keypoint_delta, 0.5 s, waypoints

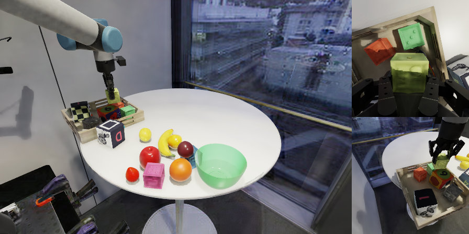R -297 309 785, 0 100 1, 43 1 -91, 45. Camera 452, 0 48 88, 100 0 0

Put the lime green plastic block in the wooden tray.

R402508563516500462484499536
